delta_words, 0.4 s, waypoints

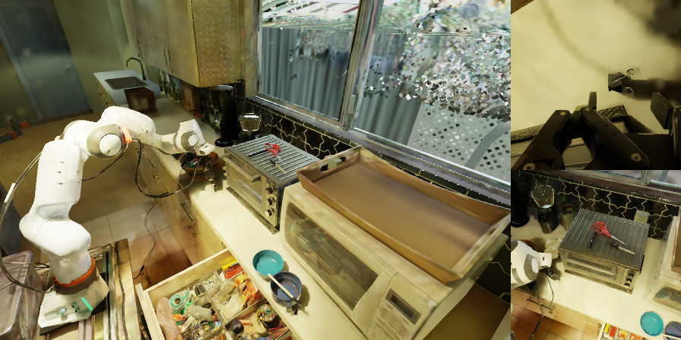R -232 752 1127, 28 96 -7, -16 12 98, 64. Camera 822, 0 52 85, 100 0 0

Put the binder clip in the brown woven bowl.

R right 11 down 50 near 3 tipaway 1 ccw 1 close 1
